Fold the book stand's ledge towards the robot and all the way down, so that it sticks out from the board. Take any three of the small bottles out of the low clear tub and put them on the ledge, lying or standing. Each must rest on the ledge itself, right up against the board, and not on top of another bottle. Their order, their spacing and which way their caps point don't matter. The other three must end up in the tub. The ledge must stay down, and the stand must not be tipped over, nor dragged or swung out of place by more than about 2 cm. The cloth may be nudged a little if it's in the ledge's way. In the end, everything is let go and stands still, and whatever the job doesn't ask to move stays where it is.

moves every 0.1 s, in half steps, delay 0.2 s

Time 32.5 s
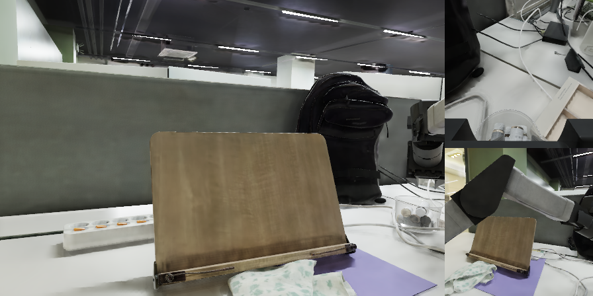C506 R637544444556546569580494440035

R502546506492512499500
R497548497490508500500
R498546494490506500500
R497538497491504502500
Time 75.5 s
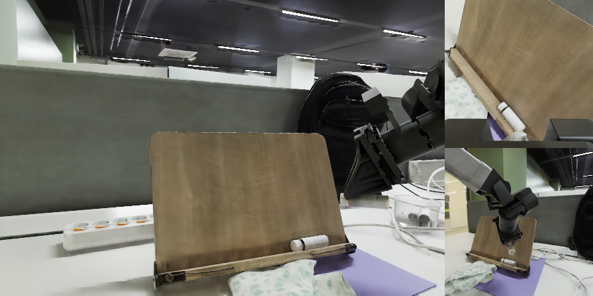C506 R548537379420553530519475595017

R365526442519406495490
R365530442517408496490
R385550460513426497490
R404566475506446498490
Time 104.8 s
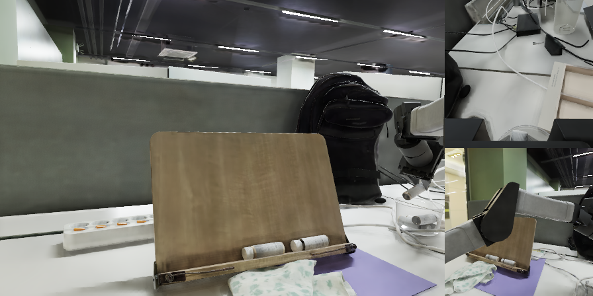C506 R636544446568548555557512419020

R507454502509500498490
R505460503509500498490
R504476502507500499490
R501492502
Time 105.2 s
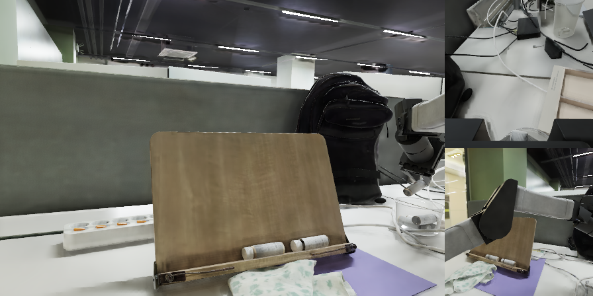C506 R637539446569545557557515419020

R498504501
R497514500
R497518500
R497518500
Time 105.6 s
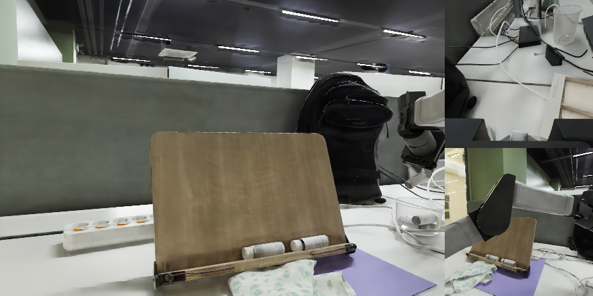C506 R637536447569543558557516420020

R497518500
R499516498
R499516498
R499516498
R499516498
R484510487
R471504474
R455492457
R448450455507500499490
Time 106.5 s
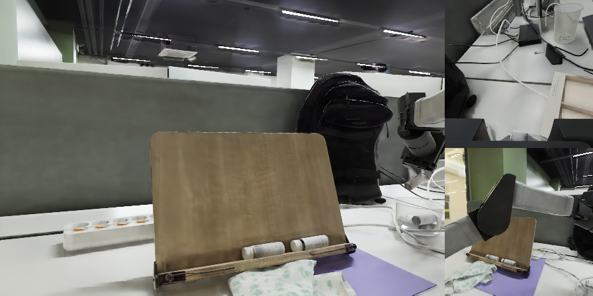C506 R636541444568547556557513419020

R433410456519500498490
R424396454523502497490
R415414437521502501490
R415438425517504505490
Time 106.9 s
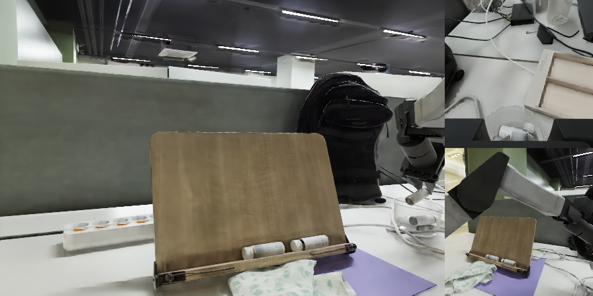C506 R627542432566553554558510419020

R412460401510506510490
R409470388507506512490
R394474380509506514490
R383474376507506515490
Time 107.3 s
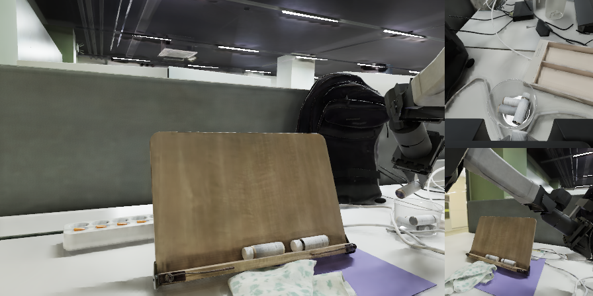C506 R612538417563556554558513420020

R367480378505506516490
R358488383502506519490
R350500392498508520490
R346512396495510519490
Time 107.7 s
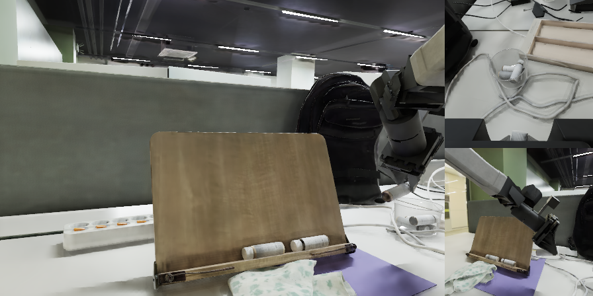C506 R590535398557560556558519421020

R342518404492512519490
R342524407490514519490
R345522412491514518490
R346514425493516516490
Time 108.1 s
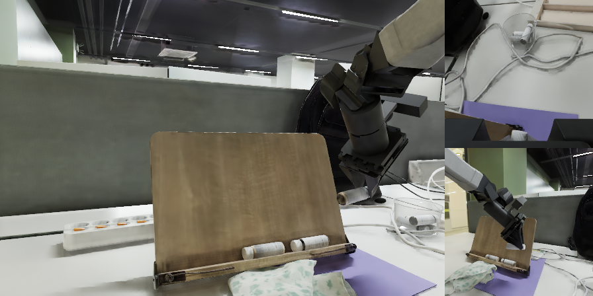C506 R561537384548568555558522422020

R345516433494518518490
R343520434493518516490
R350524434493516516490
R353526437493516516490
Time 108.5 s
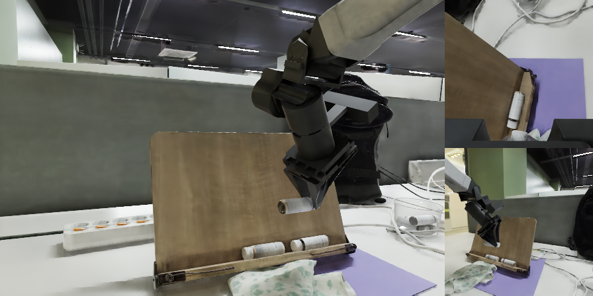C506 R529540373541576551556524420020

R378542458493514513490
R400558478496514511490
R433570500497512505490
R454574517498510504490
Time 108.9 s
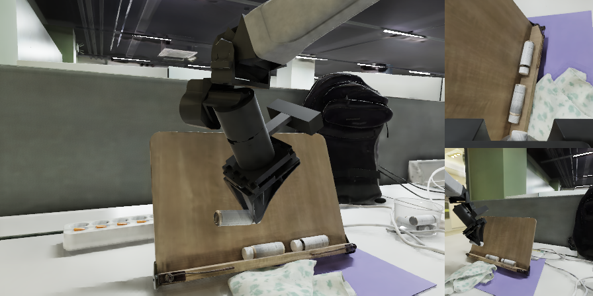C506 R507547366538579548553524418020

R466560522501508504490
R469546522502504506490
R474532521505502506490
R476526522506502508490
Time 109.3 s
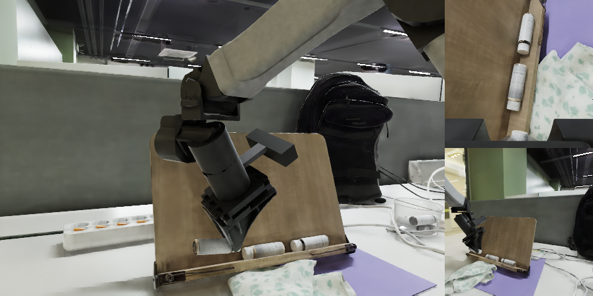C506 R504557368540580544550521416020

R483516517505502506490
R484510513504502505490
R489506509
R492504509
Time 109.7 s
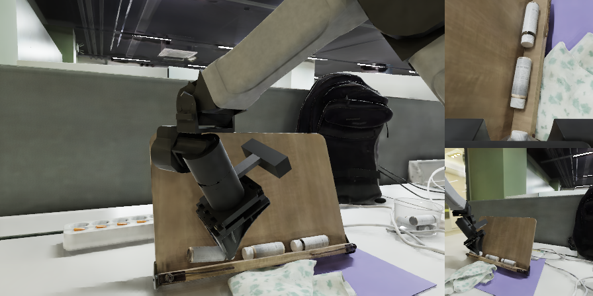C506 R503559369539580545550523416020

R492504506
R492504506
R492504506
R494502505
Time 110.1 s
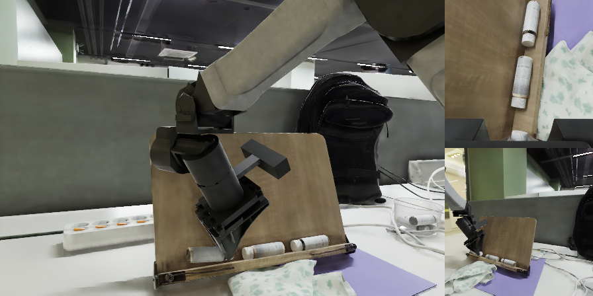C506 R502559369539580545550523416020

R497502503
hold
hold
hold
